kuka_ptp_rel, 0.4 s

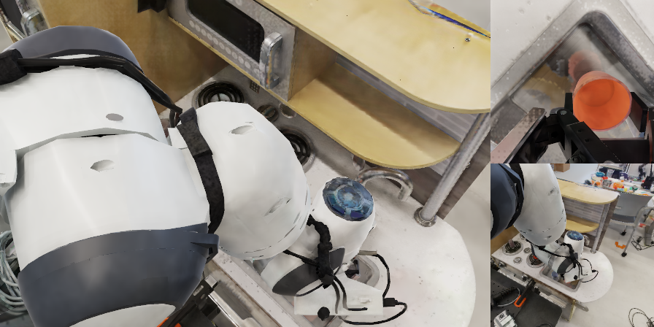R joints -29 60 7 -104 -17 162 -58, 550 -189 0, -3 2 -100, -76 65 3, 57. Camera 238 -348 898, 37 41 -83, 74 -67 0

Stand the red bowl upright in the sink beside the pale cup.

PTP_REL {A1 0.36, A2 1.61, A3 -0.37, A4 1.13, A5 0.01, A6 0.86, A7 0.17}
GRIP(16.9)
